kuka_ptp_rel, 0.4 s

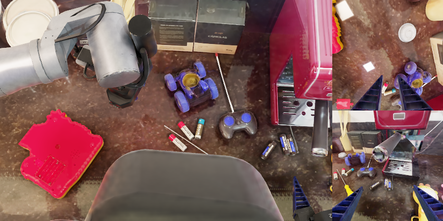R joints 66 -45 -12 -137 6 -17 -46, 238 -314 124, 92 27 -28, 28 -96 -1, 103. L joints -80 48 -60 -101 77 88 -48, 404 74 109, 16 -3 -99, 91 -39 16, 31. Camera 61 -13 931, 34 2 -94, 7 -100 0

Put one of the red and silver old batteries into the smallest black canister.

L: PTP_REL {A1 0.18, A2 -3.79, A3 -1.90, A4 -3.23, A5 -1.05, A6 -0.01, A7 -1.39}
L: GRIP(31.8)
